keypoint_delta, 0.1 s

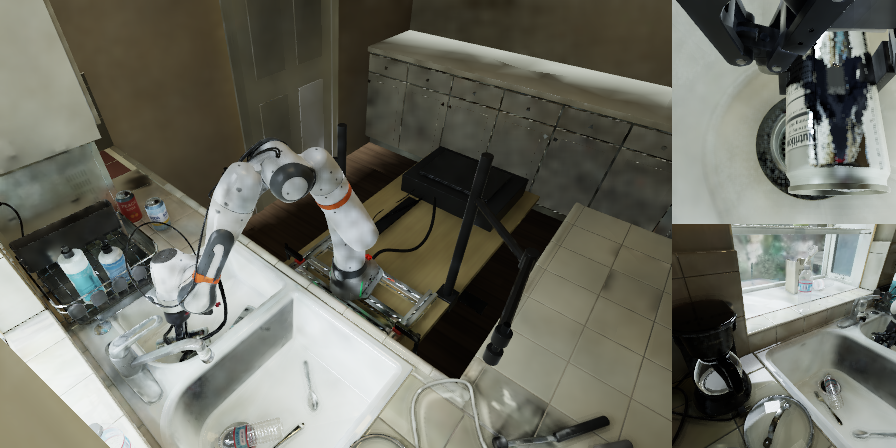R -485 1111 696, -4 98 -18, -33 15 93, 57. Camera 1001, 0 66 75, 100 0 0

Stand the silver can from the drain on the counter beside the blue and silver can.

R517472510502502508506499500
